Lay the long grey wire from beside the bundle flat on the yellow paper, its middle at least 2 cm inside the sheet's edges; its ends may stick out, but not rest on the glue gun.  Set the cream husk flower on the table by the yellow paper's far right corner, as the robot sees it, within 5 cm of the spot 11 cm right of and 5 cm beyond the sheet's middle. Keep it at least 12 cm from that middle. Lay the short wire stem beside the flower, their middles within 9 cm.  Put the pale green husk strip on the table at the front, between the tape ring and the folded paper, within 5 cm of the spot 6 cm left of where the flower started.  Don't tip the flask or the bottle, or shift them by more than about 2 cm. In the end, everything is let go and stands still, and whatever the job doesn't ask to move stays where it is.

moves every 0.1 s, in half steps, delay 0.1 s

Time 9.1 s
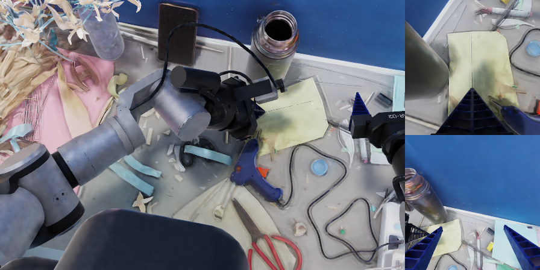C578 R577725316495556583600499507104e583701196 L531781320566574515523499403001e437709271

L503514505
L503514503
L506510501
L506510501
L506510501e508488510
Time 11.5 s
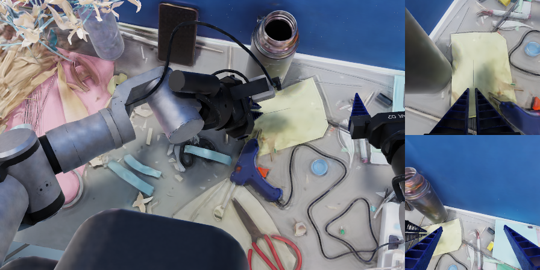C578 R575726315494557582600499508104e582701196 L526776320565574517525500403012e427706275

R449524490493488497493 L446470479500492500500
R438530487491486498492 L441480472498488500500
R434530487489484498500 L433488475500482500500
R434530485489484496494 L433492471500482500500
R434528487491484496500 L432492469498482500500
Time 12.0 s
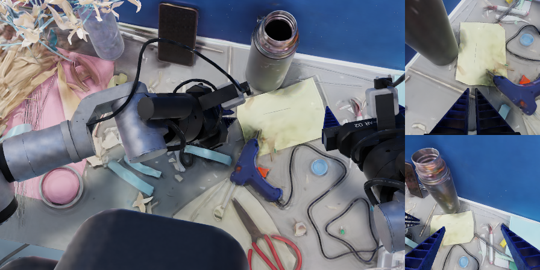C578 R561733312486563576598497520093e582702198 L510771315562574525537500407012e409708272

R432530486491484498494 L431490474500482500500
R434530485491484498495 L431492472500482498500
R432530486491484498494 L431494472498480498500
R432530486491484496500 L431494472498480500500
R432530486489484496494 L431492474500482500500
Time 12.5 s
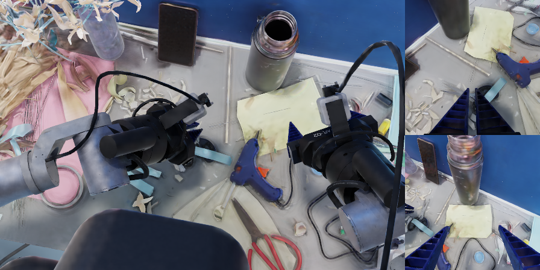C578 R544741308478570568594497534085e580705203 L493769309557574536553500415012e394711260

R432528486489484498495 L431492472500482500500e452506437
R434528487491484498493 L429494472498480500500e455504434
R436530487491484496495 L429494472498478500500
R434532485491482496494 L429494474500480500500
R434530485491482498500 L431494472498482500500
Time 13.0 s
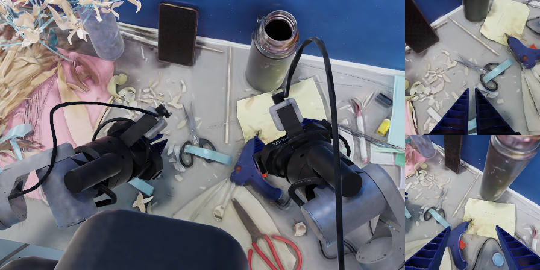C578 R527749305471576558588498548076e576708211 L476767303550574545567500426012e383710245

R436532485489484498493 L430498470498482500500
R436530485489484496495 L430500470500480500500
R437528481491484496491 L432504467498480500500
R438526476493482495493 L432504467498482500500
R440526468495480495490 L432504467500482500500
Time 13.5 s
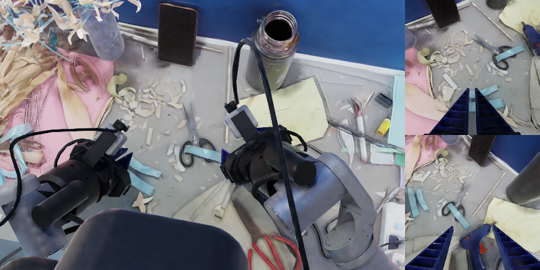C578 R511756300465581547580500560065e570712218 L458766296542574553578500438012e374705229

R443524463497480495493 L431508465498482500500e477470421
R442524459495480495490 L431508464498482500500
R440522459495480495493 L430506468500480500500
R442522459497480495490 L431506465498480500500
R442522459497478495493 L431506465498482500500
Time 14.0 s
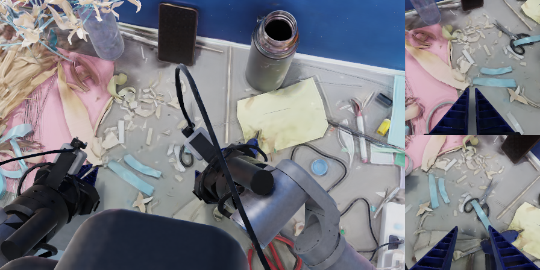C578 R496762290462585537569499573050e565715221 L441768288533574559588500452012e369697211

R442522459495478495490 L429506466498482500500
R445522461495480495493 L429508466498482502500
R445524461495480495491 L429506466498482502500
R442524459497480495494 L431506465498480500500
R444526465497484497500 L432510467500478500500
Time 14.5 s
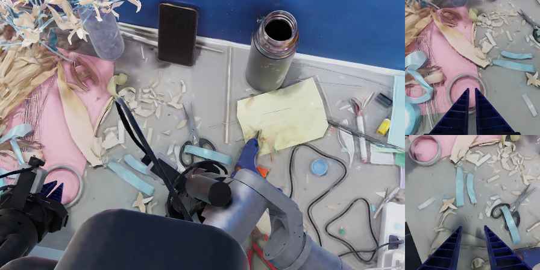C578 R481768280460587527554499584037e558718224 L424769281523574563594500467012e368686197

R444528469497488497500 L434516467500478500500
R466518483500494498500 L458512476498486500500
R471516488 L465514481498488502500
R472518492 L466516485500486500500
R467520489 L463520479498484500500
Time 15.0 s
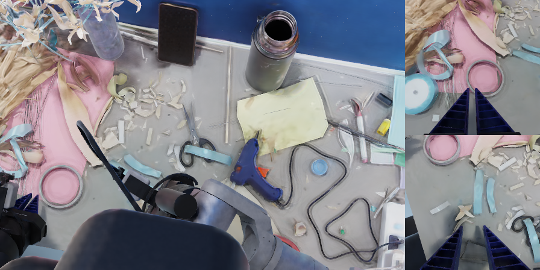C578 R471773275459588524550499587036e551720225 L413772275513574566598500480012e373681186

R480514494 L477512487498490500500
R489508496e499498513 L481510490498492500500
R491506498e501496514 L482512492500492500500
R491506498 L483512489500492500500
R493504497 L486510491498492500500
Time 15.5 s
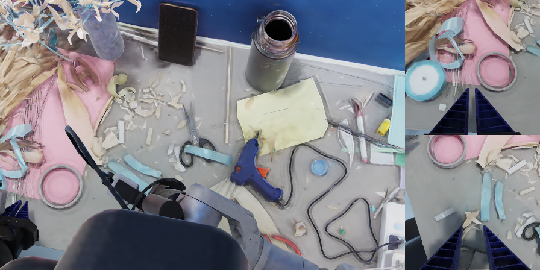C578 R468776274459588524550500587036e549720226 L408775273508574567599500488012e376682182

R494502499 L488508492498494500500
R494502499 L491506494
R496502501 L491506494500496500500e514502487
Re507494515 L491506494500494500500e517504486
Re510492516 L488508492500494500500
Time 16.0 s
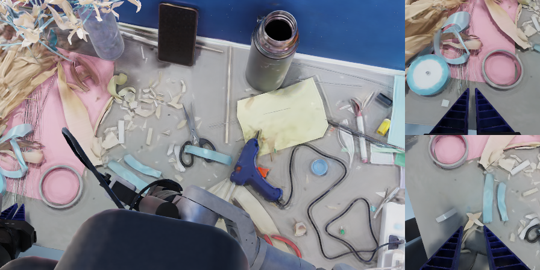C578 R467776274459588524550500587036e548720226 L406776272505574567600500492012e379682180

L493504495
L495502497
hold
hold
hold
hold
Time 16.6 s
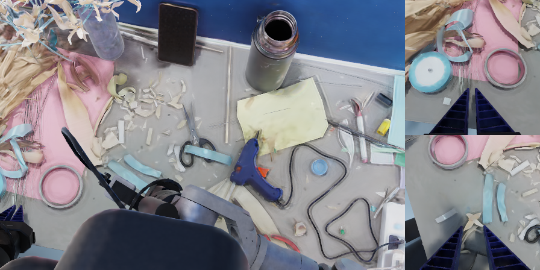C578 R467776274459588524550499587036e549720228 L405777272505574567600500494012e380683179

hold
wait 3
R498510500
R494518501
R493536504
R489546504500502500500
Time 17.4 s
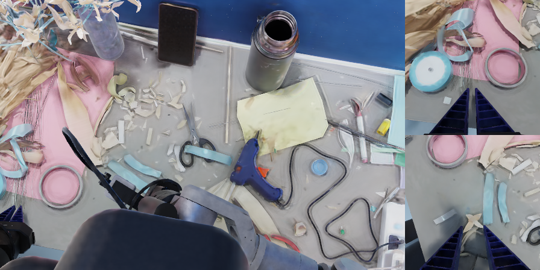C578 R466780274459588524550500587036e549720228 L405777272504574567600500494012e380682179

R495546503
R496538501e495500505
R498524500e502496510
R500514500
R503510497498500498494
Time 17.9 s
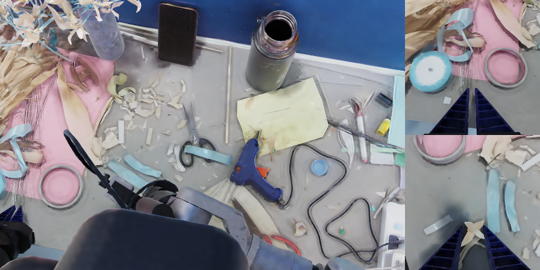C578 R464787275459588525551500586036e547720228 L405777272504574567600500494012e380682179

R505510497498500498494
R507508494497500497488
R507508492497500497488
R506508491498500498488
R507510492498500498488
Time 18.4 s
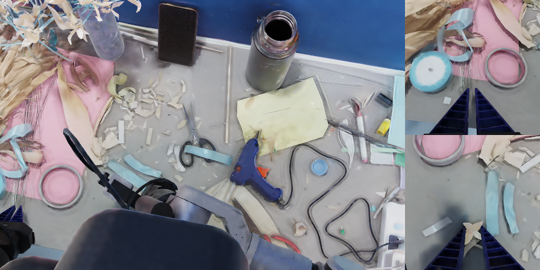C578 R464787276459588525551500586027e547720229 L405777272504574567600500494012e380682179

R507510492498500498494
R507508492497500497494
R507502492497500497494
R507496492497500497504
R509478494
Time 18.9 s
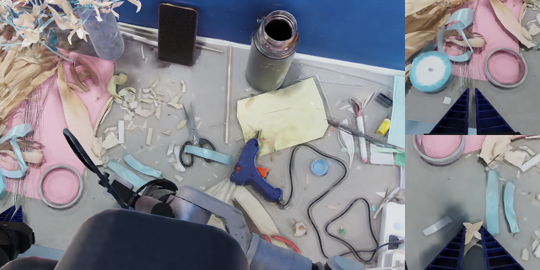C578 R465787275460588524551500586027e548720229 L405777272504574567600500494012e380682179

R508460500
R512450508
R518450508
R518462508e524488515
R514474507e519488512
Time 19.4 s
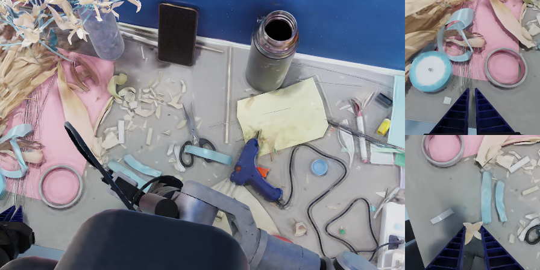C578 R468777276460589523551500586027e550718231 L405777272504574567600500494012e380682179

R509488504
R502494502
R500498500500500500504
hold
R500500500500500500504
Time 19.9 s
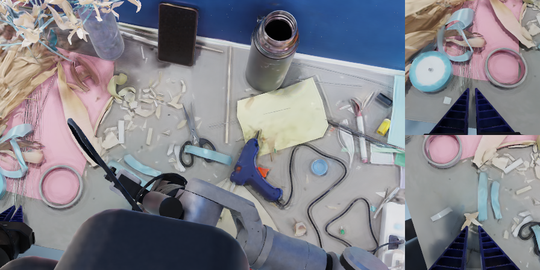C578 R469775276460589523551500586017e552717232 L405777272504574567600500494012e380682179

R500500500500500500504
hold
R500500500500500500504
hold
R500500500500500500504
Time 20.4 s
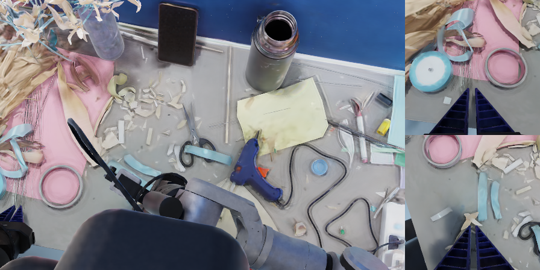C578 R469775276460589524551500586008e552717232 L405777272504574567600500494012e380682179

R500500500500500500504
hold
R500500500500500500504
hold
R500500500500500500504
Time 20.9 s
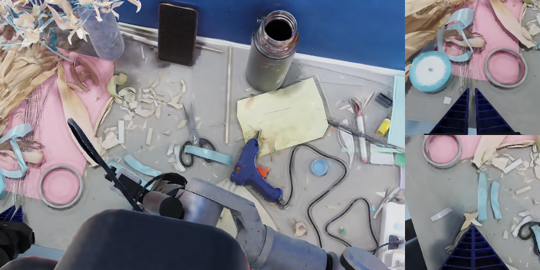C578 R469775276460589524551500586000e552717232 L405777272504574567600500494012e380682179

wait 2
R498504498500498500521
R496506499500498500521
R493514495500496500532
R491520494500494500520
R491528496500494500511
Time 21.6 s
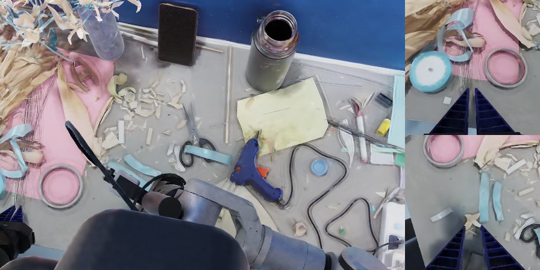C578 R468778275459589522548500588037e552717232 L405777272504574567600500494012e380682179

R491532498500494500500
R495534497
R498534498
R500526498
R502518500
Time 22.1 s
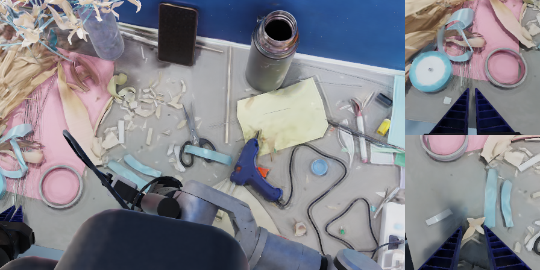C578 R467785275459589521546500589038e551718231 L405777272504574567600500494012e380682179

R500510500
R500508500
R495506497
R494506493
R496508493
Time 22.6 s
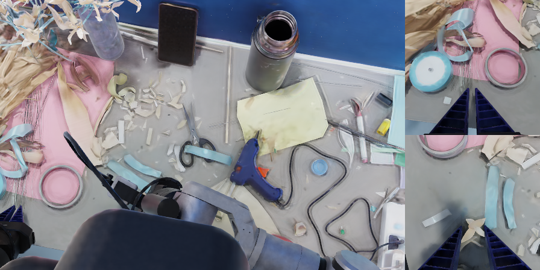C578 R466786275459588522546500589038e550718231 L405777272504574567600500494012e380682179

R498512492
R501512494500500500494
R503512493498500500494e505496505
R506510491498500498488e506496507
R506510491497500497488
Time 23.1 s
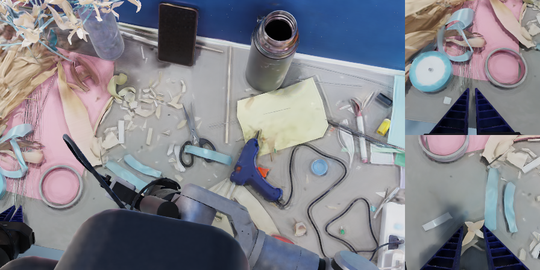C578 R465786275457587523546499589031e550718231 L405777272504574567600500494012e380682179

R506512489497500497488
R506510491497500497488
R506510491496500499488
R506512491496500499488
R508512490497500497494
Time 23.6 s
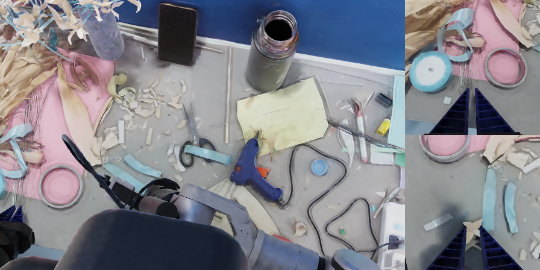C578 R465786275457587523546500589024e550718231 L405777272504574567600500494012e380682179

R509510492497500497494
R509504492497500497494
R509498492497500497504
R511480494
R512462499
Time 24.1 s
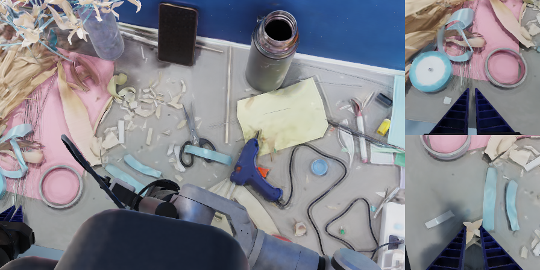C578 R466785273459589521546500589024e551718232 L405777272504574567600500494012e380682179

R514452507
R521452510
R518462508
R514474507
R507488505
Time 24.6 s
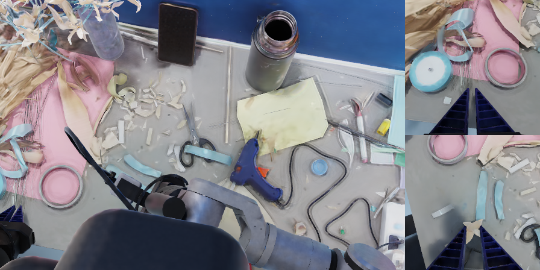C578 R470775275459588521546500589024e554716234 L405777272504574567600500494012e380682179

R505496503
hold
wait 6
R507496503
R512492508
R528484517
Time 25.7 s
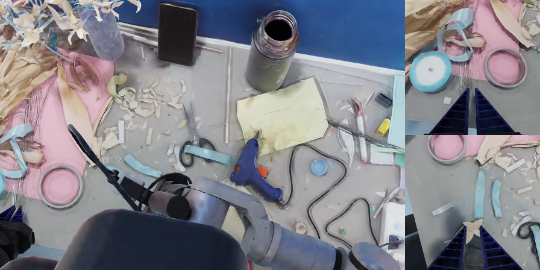C578 R472774275459589521546500589024e557714234 L405777272504574567600500494012e380682179

R541478520
R552474526502502500500
R557474529502504502500
R562480532502508502500
R562488532502510502500
